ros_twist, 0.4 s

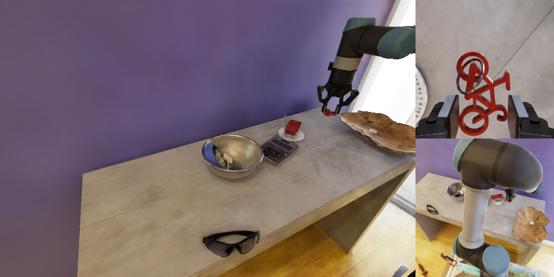R 521 15 129, -2 0 -100, -82 -57 1, 31. Camera 138 768 477, 73 -40 -56, -49 -87 -1

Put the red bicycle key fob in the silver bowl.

twist: {linear: {x: 0.075, y: 0.512, z: -0.027}, angular: {x: -0.08, y: 0.18, z: 1.43}}
gripper: {position: 0.021}
